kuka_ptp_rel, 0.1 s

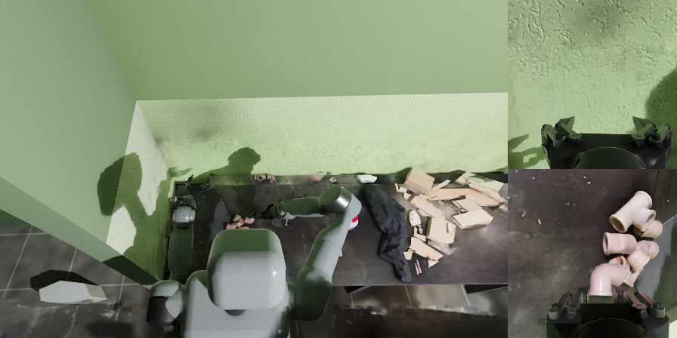R joints 35 60 -122 90 -26 7 6, 480 -57 49, 20 54 -82, -9 84 53, 35. L joints 54 -80 -30 -97 -5 30 8, 653 219 219, 95 -13 -28, -14 -99 -1, 89. Camera -87 -47 1479, 53 -1 -85, -2 -100 1

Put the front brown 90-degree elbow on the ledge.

R: PTP_REL {A1 3.05, A2 -0.98, A3 -0.15, A4 1.52, A5 0.53, A6 1.90, A7 -0.76}
R: GRIP(24.4)
